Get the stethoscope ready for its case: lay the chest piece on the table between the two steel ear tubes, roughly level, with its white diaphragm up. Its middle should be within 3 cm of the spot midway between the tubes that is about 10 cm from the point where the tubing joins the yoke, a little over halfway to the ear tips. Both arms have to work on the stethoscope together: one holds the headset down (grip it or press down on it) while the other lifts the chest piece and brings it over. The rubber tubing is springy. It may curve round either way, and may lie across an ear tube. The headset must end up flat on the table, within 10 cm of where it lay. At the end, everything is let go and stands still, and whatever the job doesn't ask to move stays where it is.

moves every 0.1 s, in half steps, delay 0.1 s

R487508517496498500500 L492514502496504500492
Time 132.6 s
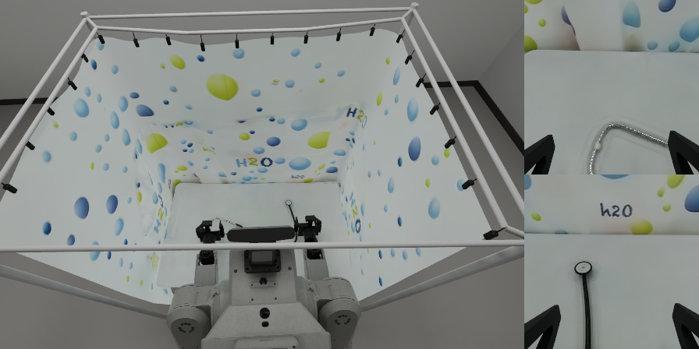C557 R550824392494535593600502505089e553814232 L427825385494537593600500507089e445814227

R472514535492496500500 L484528503490510502492
R459518554490494500490 L480540505486514501481
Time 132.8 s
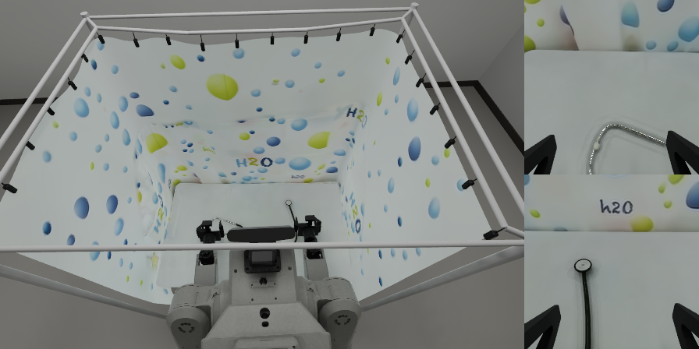C557 R549826393494538592600502506089e553815234 L427826385496539592600499505084e443814227

R457512564492494498490 L472542507484514503486
R463512556492496498495e507522568 L477532511488514501493
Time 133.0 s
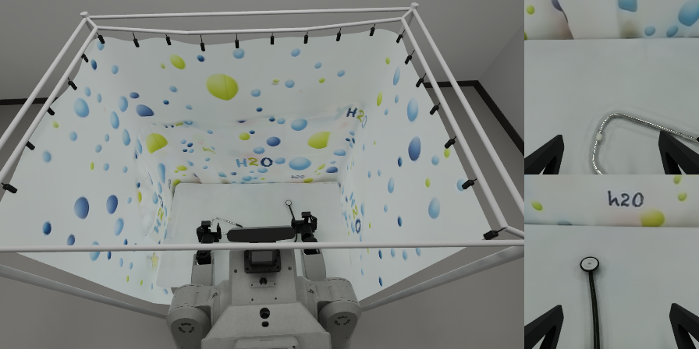C557 R545829398492542591600502508082e552817240 L425831385500543590600500500070e439814227

R465516554490494498493e511520569 L483530513488514501486
R465522556488492497493 L483534511486514501486
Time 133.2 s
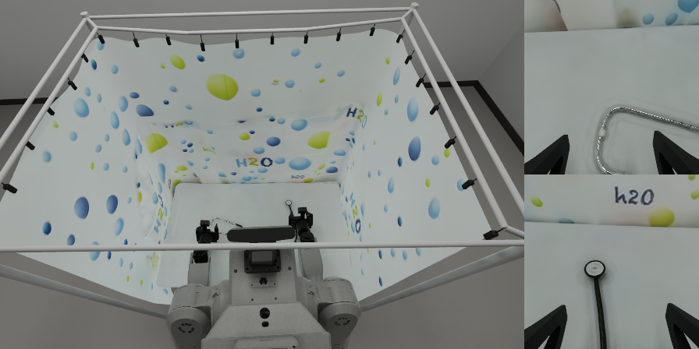C557 R541831403491545589600501509078e553819247 L424834385504547588600500495063e434814229

R469520553490494498500 L485530511486512501492
R467516552490494498491 L485526513488512501487
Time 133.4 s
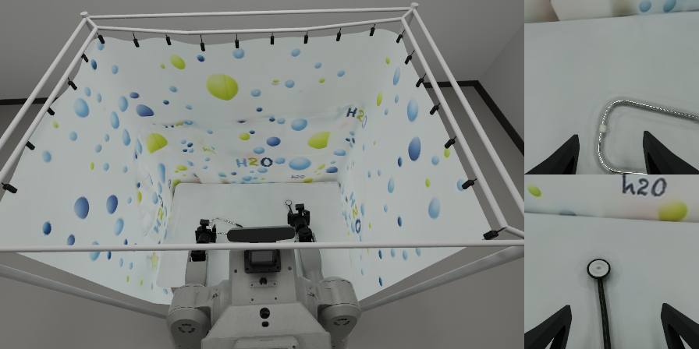C557 R539835407490550586599501511071e554820253 L423837386508551585600500491050e429815231

R472522547488494499491 L489522513490512502486
R476522543488494499495 L491520514490510502493
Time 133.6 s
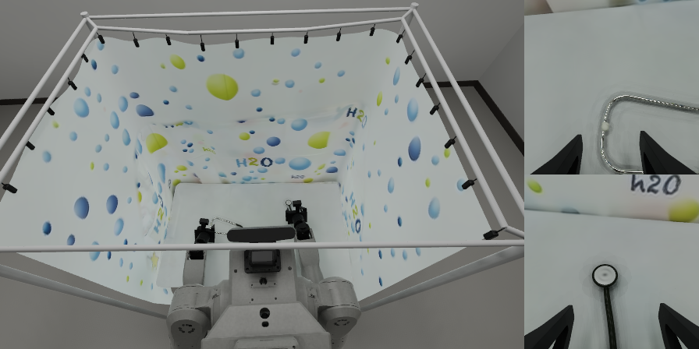C557 R536837412489553584599500513065e553822258 L422840387511555583599500487040e425815233

R480512537492494500500e508506548 L491516512490508502500
R485510529496496500500e510504537 L497512512494506500500e467500518
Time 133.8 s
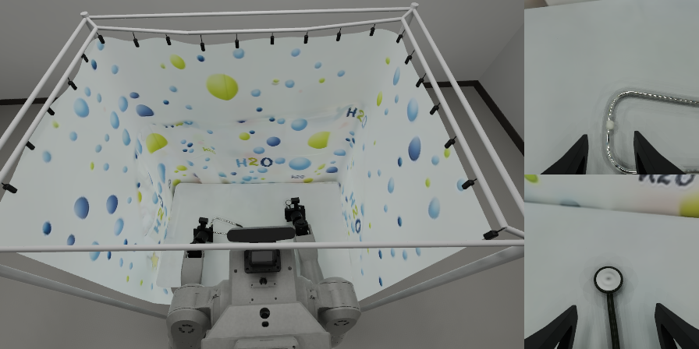C557 R535840415488557581599500515062e553822264 L421842388513557581599501484036e422815235

R489510521498498498500 L498510510496506500500
R493510516498498498500 L496510508
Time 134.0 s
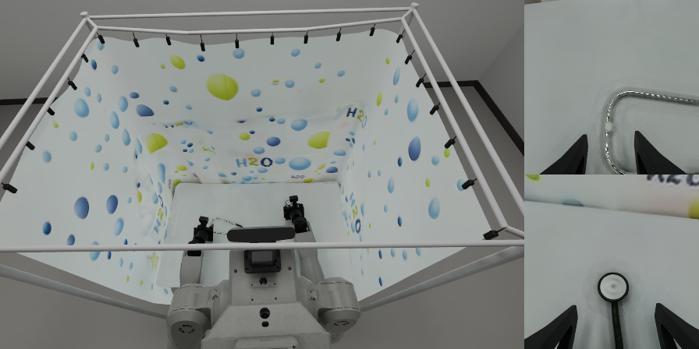C557 R534842418487558580599500516062e555823267 L421843389515559579598500482036e419815236

R487506513 L494510508496502502500
R489504513498498502500 L498506508
